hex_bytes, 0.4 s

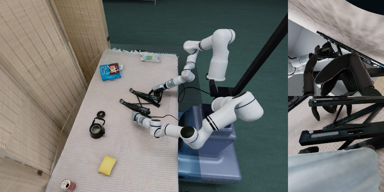R 77 1031 697, -42 42 -80, -69 42 59, 77, tips -14 81 139, -20 145 149, -28 76 93, -40 83 74, -56 82 64. L -3 1026 593, 47 27 84, -84 44 32, 88, tips 28 71 139, 37 147 147, 35 79 83, 46 83 66, 66 81 64. Camera 1061, 0 81 58, 100 0 0

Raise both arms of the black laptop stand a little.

8477E37DC92E89EACD4CE8008008008008008008008008008008008008008008007C07E37F583D79E57226A800800800800800800800800800800800800800800800
